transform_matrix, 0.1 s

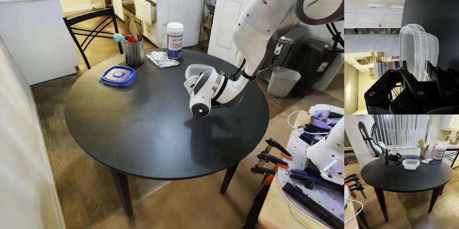R 628 -115 68, 46 -86 -23, -11 20 -97, 44. Camera 242 696 641, 42 -60 -69, -80 -60 3
matrix: -0.884 -0.107 0.456 0.628 -0.468 0.201 -0.861 -0.115 0.001 -0.974 -0.227 0.068; gripper: 0.044

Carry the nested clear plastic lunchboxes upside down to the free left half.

matrix: -0.882 -0.124 0.455 0.628 -0.472 0.230 -0.851 -0.116 0.001 -0.965 -0.261 0.061
